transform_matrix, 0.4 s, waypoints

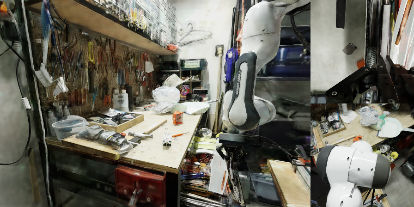R 295 -223 -148, -1 -1 -100, 99 13 -1, 8. Camera 297 484 252, 47 -87 -17, -88 -47 -1
matrix: -0.132 0.991 -0.008 0.295 0.991 0.131 -0.012 -0.223 -0.011 -0.009 -1.000 -0.148; gripper: 0.008

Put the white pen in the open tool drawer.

matrix: -0.131 0.991 -0.006 0.295 0.991 0.131 -0.009 -0.221 -0.008 -0.007 -1.000 -0.145; gripper: 0.002
